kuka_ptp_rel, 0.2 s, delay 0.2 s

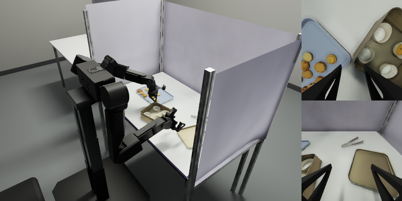R joints 4 5 -1 -105 -5 -1 31, 446 -225 106, 94 0 -35, 0 -100 0, 99. L joints 58 -30 -79 82 64 10 -66, 500 110 85, 20 -16 -97, -68 -73 -2, 55. Camera -396 -1059 1075, 49 67 -56, 81 -59 0

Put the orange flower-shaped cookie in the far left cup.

L: PTP_REL {A1 0.05, A2 -0.98, A3 0.70, A4 -2.39, A5 0.54, A6 -0.42, A7 0.62}
L: GRIP(55.8)
